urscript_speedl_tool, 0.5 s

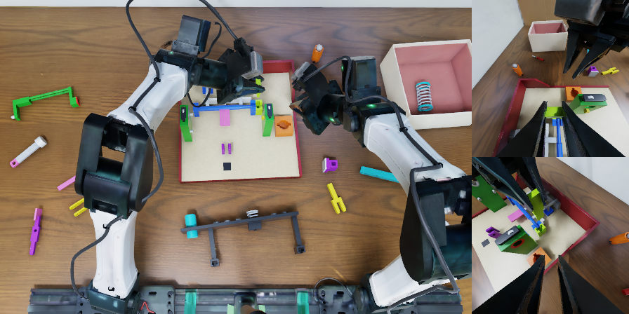R 140 791 394, -54 72 45, 64 -1 77, 20. L 54 771 432, 88 48 7, 7 2 -100, 21. Camera 900, 0 95 32, 100 0 0

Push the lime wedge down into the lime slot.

speedl(in_tool([0.000, 0.000, 0.000, 0.00, 0.00, 0.00]), a=5) # right
rq_move(200) # right
speedl(in_tool([-0.001, 0.001, 0.000, 0.00, 0.00, 0.00]), a=5) # left
rq_move(255) # left
